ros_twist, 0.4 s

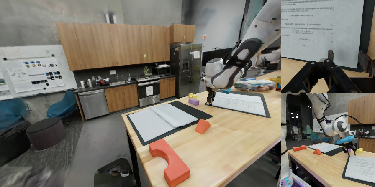R 439 -333 25, 8 -35 -94, -13 93 -35, 45. Camera 152 499 369, 81 -51 -30, -56 -82 -10

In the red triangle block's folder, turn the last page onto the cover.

twist: {linear: {x: -0.051, y: -0.015, z: -0.002}, angular: {x: 0.00, y: 0.01, z: 0.01}}
gripper: {position: 0.045}
